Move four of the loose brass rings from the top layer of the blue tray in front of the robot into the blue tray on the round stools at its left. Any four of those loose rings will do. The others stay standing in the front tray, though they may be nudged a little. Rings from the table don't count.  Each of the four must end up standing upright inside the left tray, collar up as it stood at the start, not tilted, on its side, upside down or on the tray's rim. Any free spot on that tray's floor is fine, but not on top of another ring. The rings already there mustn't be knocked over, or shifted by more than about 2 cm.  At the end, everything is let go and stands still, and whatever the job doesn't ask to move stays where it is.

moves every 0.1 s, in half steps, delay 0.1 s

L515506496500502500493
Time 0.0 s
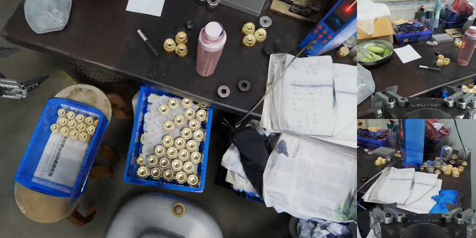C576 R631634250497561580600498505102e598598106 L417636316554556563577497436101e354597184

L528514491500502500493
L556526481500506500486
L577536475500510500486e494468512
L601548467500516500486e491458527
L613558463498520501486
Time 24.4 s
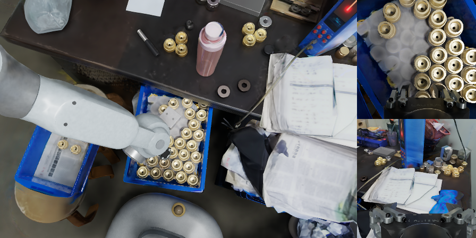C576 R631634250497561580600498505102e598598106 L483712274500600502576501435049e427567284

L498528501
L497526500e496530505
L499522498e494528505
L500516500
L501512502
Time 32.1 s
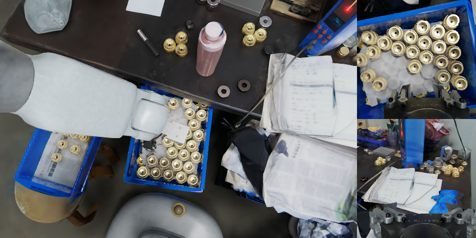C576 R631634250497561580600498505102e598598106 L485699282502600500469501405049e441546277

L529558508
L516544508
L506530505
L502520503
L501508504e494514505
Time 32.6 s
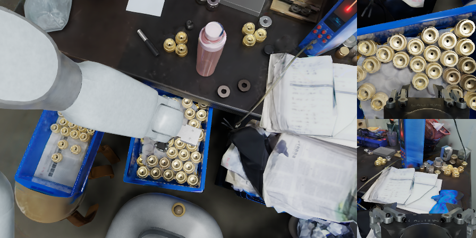C576 R631634250497561580600498505102e598598106 L489709283502600500469501405049e447555281

Le491508505
hold
hold
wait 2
L502512499
L502524499500504500500
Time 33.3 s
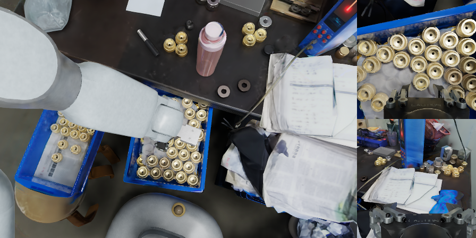C576 R631634250497561580600498505102e598598106 L489710283502600501469501405049e447558282

L500528500
L500526503
L498522501
L500520500e495522506
L500516500e494520505
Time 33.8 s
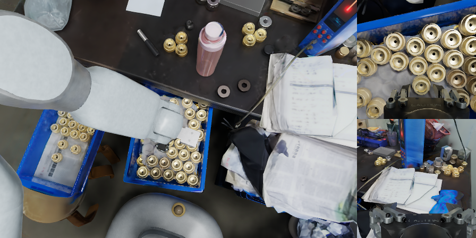C576 R631634250497561580600498505102e598598106 L489717283501600501467501406049e448563283

L501512502
L501506504500500500493
L501502502500500500493
L503500500500500500486
L502500499500500500486
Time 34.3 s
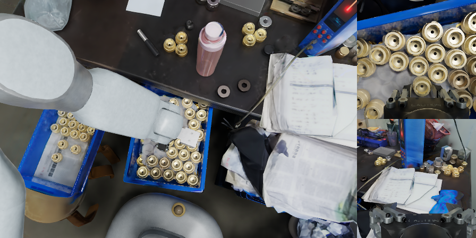C576 R631634250497561580600498505102e598598106 L489718283501600501468501405041e447565284

L502500499500500500486
L502500499500500500486
L502500499500500500493
L502482499500500500493
L500464500500500500493
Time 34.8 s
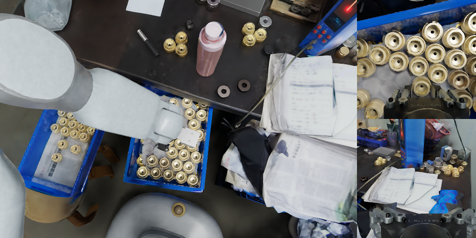C576 R631634250497561580600498505102e598598106 L489717283501600501468501405040e446562283

L494428499
L488406497
L460404491
L434414483
L392442475
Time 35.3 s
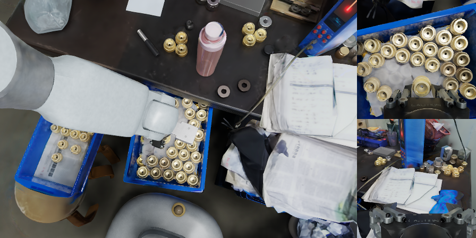C576 R631634250497561580600498505102e598598106 L482697283501600501468502405040e437547277

L374462472
L356490465e421458460
L359506465e426474464
L356524468
L363532470
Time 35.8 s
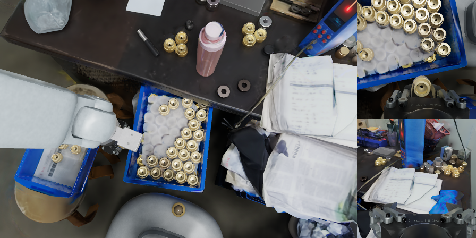C576 R631634250497561580600498505102e598598106 L448695277502600501467502406040e417538269

L367544472
L369552472
L371564474e429548494
L374572479e430558498
L382582483
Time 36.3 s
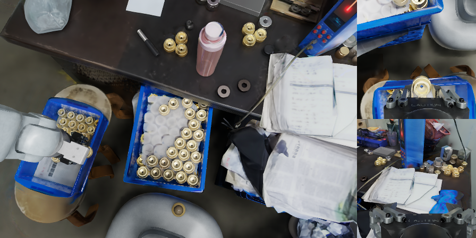C576 R631634250497561580600498505102e598598106 L416709271502600500467501406040e401548267

L386588484
L395600486
L402606488
L422614495
L434618500e464618495
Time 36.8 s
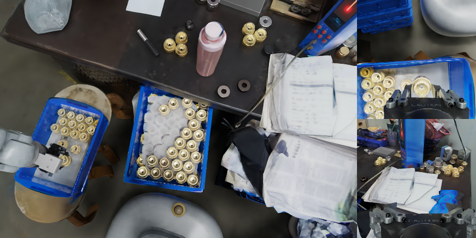C576 R631634250497561580600498505102e598598106 L392735266501600500467500405040e391570269

L459610506e479610496
L472600509
L491578512
L494562512
L497544510
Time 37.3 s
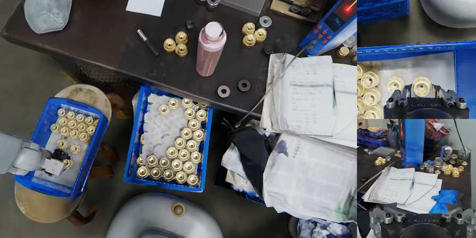C576 R631634250497561580600498505102e598598106 L387758265501600500468500405040e389593270

L499532508
L499520506
L501514504
L500506503
hold
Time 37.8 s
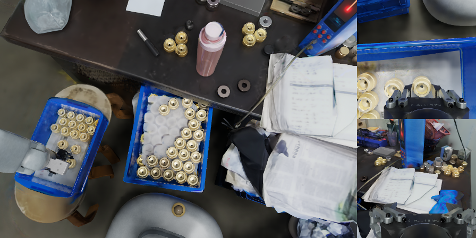C576 R631634250497561580600498505102e598598106 L386763266501600500468501405040e391599271

hold
hold
L501498502500500500514
L501496502500500500514
L500480500500500500511
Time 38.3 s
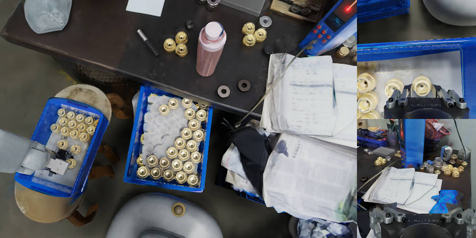C576 R631634250497561580600498505102e598598106 L387763267501600501468501405050e391597271

L498466497
L497440492
L498420491
L501406489
L501402484
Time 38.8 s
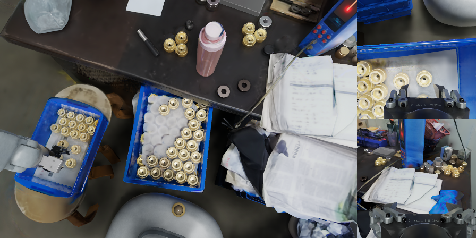C576 R631634250497561580600498505102e598598106 L386747268501600502467502406052e387584269

L502414483
L502430483
L502448486
L501460489
L501480492
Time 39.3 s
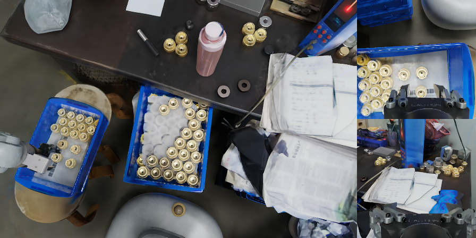C576 R631634250497561580600498505102e598598106 L386730267501600501468502405052e384567264

L502494493
L501498494
L501498494e492500493
L501500494e492500493
L501500494
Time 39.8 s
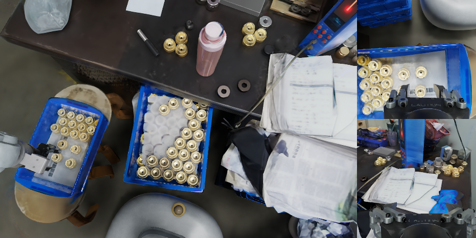C576 R631634250497561580600498505102e598598106 L386729267501600501468501405052e384565264

L500500497
hold
hold
hold
hold
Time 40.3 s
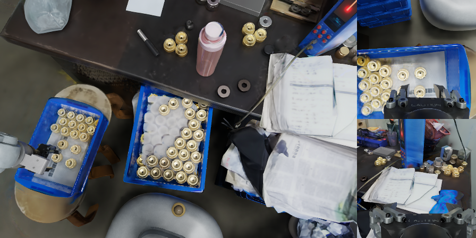C576 R631634250497561580600498505102e598598106 L386729266501600501468501405052e384565263

hold
hold
hold
hold
hold
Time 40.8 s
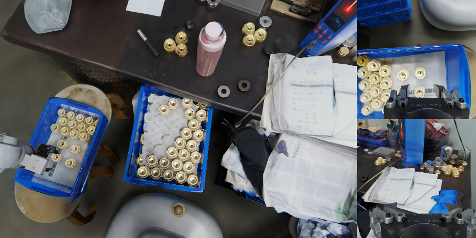C576 R631634250497561580600498505102e598598106 L386729266501600501468501405052e383565263

hold
hold
hold
hold
hold
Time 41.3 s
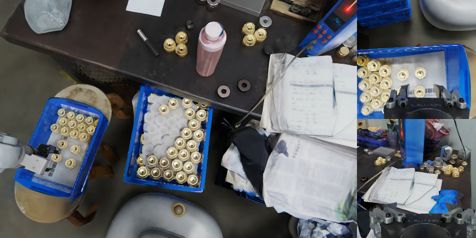C576 R631634250497561580600498505102e598598106 L386729266501600501468501405052e383565263

done
